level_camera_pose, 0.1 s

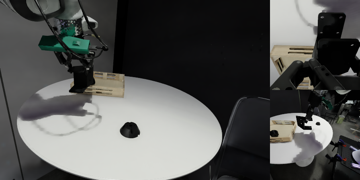R -211 162 561, -2 91 41, -100 1 -6, 56. Camera 319, 4 36 93, 99 -12 0
R447540390498591541400501494056

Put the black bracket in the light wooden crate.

R453542404497592539400500492017
